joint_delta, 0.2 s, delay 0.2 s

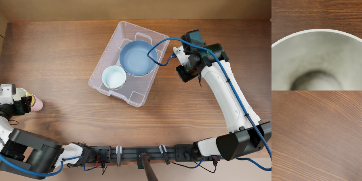R joints 16 92 89 -75 8 -14, 319 -189 207, 21 -8 -97, 43 -88 17, 40. L joints 64 91 62 -36 36 55, 242 533 142, 68 6 -73, 6 -100 -3, 77. Camera 28 29 898, 30 0 -95, -2 -100 0

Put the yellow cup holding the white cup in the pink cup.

R500500500500500500501 L502539452564487486486
